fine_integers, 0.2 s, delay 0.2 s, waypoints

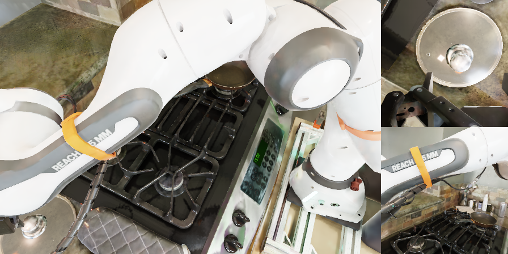R 611 471 143, 13 9 -99, -63 78 -1, 88. Camera 189 482 685, 28 -55 -79, -89 -45 0
61064,47093,14281,-9917,28142,673,8781

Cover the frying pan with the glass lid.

61865,48420,13225,-9917,28220,813,8856
